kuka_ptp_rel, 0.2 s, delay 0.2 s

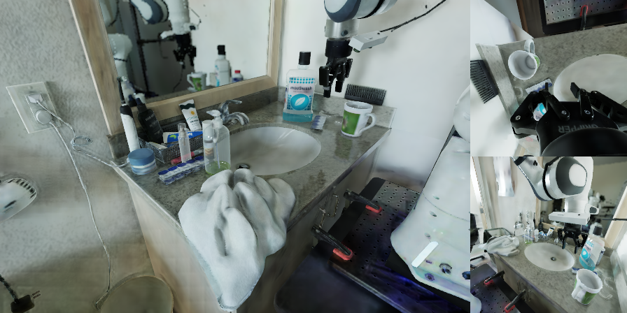R joints -10 -14 -22 -141 -14 129 -15, 376 -265 168, -2 -10 -100, 16 98 -10, 59. Camera 68 531 380, 60 -63 -50, -73 -69 -1

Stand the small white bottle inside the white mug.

PTP_REL {A1 3.00, A2 1.68, A3 3.47, A4 2.27, A5 2.74, A6 -1.15, A7 4.42}
GRIP(58.4)
